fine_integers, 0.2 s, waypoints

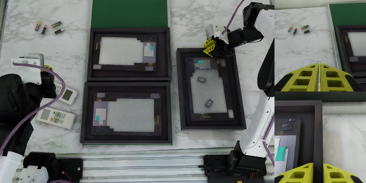R 412 -244 47, 0 76 -65, 100 -2 -2, 11. L 285 278 204, 87 -8 -48, -10 -100 -1, 0. Camera -1 -2 856, 30 2 -95, -2 -100 -3
41204,-24417,4714,-17289,-16859,-7693,1081,28541,27836,20407,26615,-1391,15826,0

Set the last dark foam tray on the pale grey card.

41425,-24516,3544,-17319,-16989,-7779,0,28542,27848,20384,26618,-1387,15825,0
